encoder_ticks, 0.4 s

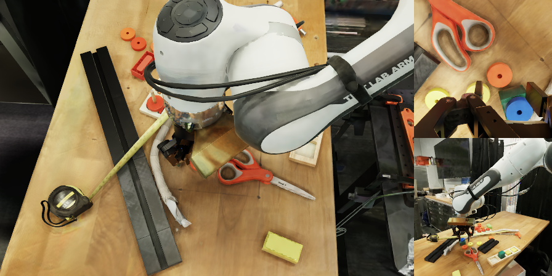R joints 23 24 -8 -104 4 129 60, 623 171 59, 0 0 -100, 73 68 0, 49. Camera 574 450 685, 5 -44 -90, -100 -8 -1
2311,2318,1952,862,2092,3511,2727,49

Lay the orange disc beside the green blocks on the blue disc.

2309,2332,1955,852,2095,3535,2703,50
